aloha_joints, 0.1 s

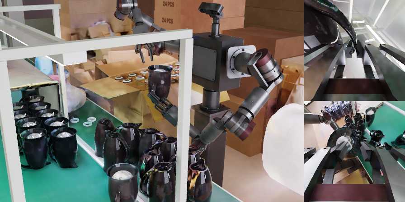R joints 41 49 -1 -91 126 70 18, 326 -106 507, 16 62 -77, 84 -50 -22, 35. L joints 36 76 32 -62 92 91 3, 377 9 351, 41 -71 58, 91 39 -16, 8. Camera 1329 1414 936, -53 -78 -34, -83 56 0
[0.635, 1.324, 0.560, -1.089, 1.604, 1.594, 0.057, 0.09, 0.720, 0.858, -0.017, -1.580, 2.202, 1.225, 0.315, 0.42]

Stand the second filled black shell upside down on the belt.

[0.635, 1.324, 0.560, -1.089, 1.604, 1.594, 0.057, 0.00, 0.675, 0.958, -0.022, -1.503, 2.165, 1.199, 0.304, 0.41]
